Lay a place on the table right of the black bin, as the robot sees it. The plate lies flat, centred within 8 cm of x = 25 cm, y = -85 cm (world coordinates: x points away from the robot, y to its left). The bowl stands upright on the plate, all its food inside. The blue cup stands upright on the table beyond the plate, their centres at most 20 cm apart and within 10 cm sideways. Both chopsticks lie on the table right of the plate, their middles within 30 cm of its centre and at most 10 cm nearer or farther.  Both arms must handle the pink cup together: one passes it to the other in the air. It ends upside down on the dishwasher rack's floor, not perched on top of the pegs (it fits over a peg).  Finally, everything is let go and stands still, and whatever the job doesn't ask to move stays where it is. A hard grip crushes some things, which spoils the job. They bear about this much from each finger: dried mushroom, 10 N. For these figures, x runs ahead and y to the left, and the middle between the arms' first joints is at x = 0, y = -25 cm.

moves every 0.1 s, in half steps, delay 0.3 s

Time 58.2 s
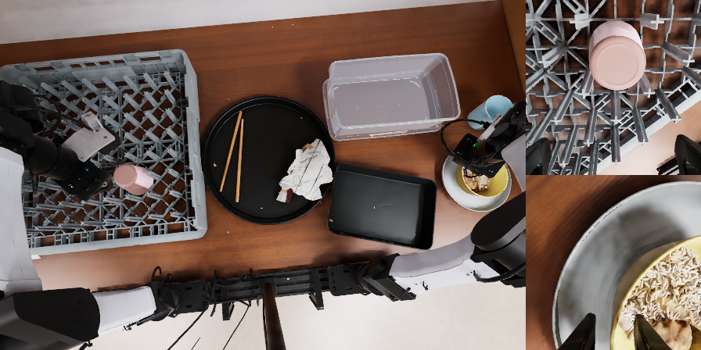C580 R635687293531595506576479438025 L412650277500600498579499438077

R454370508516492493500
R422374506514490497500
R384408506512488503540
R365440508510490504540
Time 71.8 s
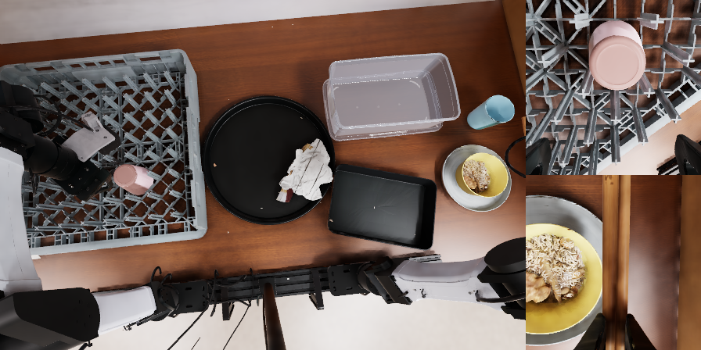C580 R659661283531592525595468501013 L412650277500600498579499438077

R531640516499484512500
R515624523504486508500
R505606524506488506500
R489596515504490508500
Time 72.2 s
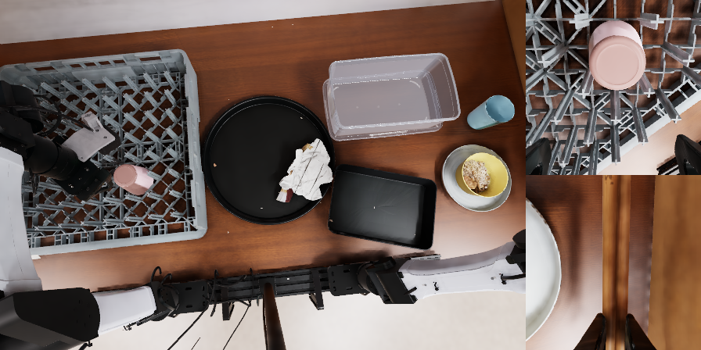C580 R676672281530592524595468506013 L412650277500600498579499438077

R480598509501492512500
R474592505501492514500
R476586505501492512500
R478572507501492512500
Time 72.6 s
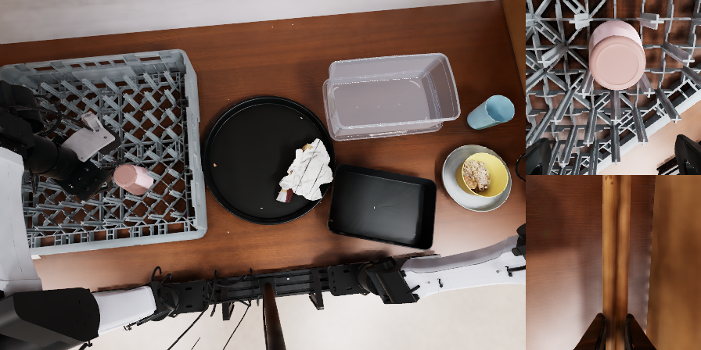C580 R681682284533591526593464507013 L412650277500600498579499438077

R478562507501492512500
R476556505501492512500
R478552507502492510500
R476552505501492512500
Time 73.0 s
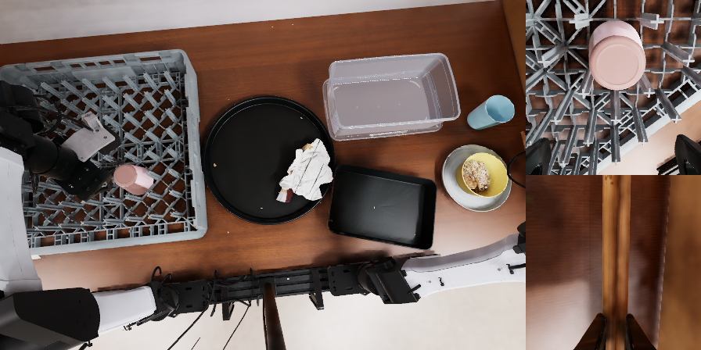C580 R681688284533591526593464507013 L412650277500600498579499438077

R474552505501492512500
R474552505501492512500
R476546503501494512500
R484526503502496508500
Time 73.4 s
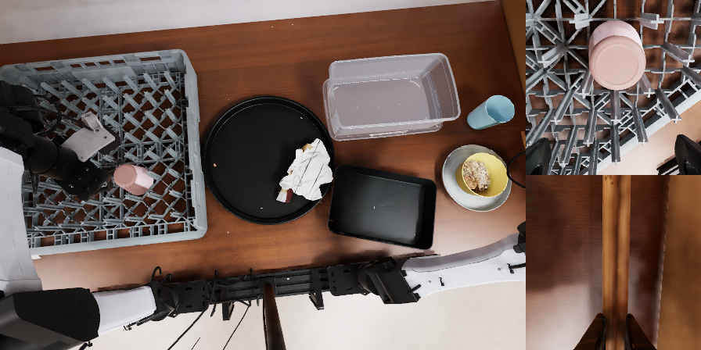C580 R682688284533590527593463507013 L412650277500600498579499438077

R494506504
hold
hold
hold
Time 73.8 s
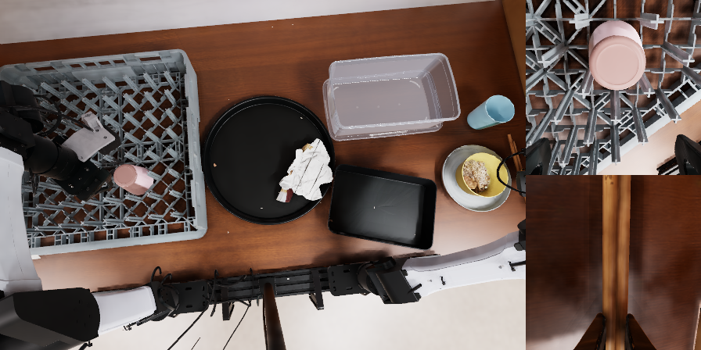C580 R678694284528592528594469510013 L412650277500600498579499438077

hold
R500500500500500500514
R500500500500500500513
R498502498498500500507
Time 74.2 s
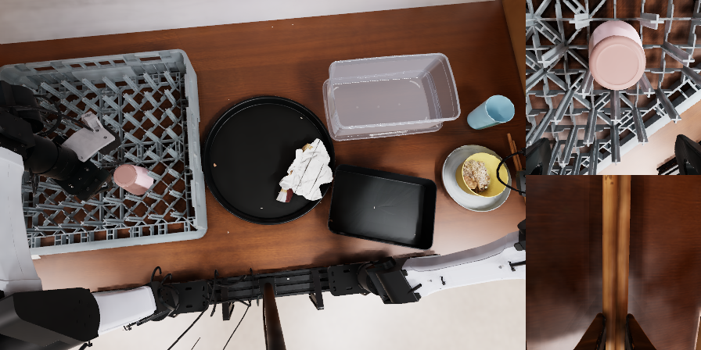C580 R678694285527592528594469510013 L412650277500600498579499438077

R492504498
R492504498
R492504498
R498480498498500500500
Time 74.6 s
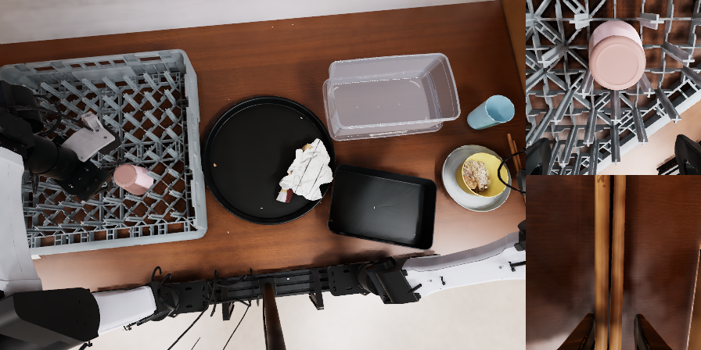C580 R679694285529591529594467510025 L412650277500600498579499438077

R506456500500500498500
R506438500
R512420505502500492500
R508392502507500486500
R508362500509500480500
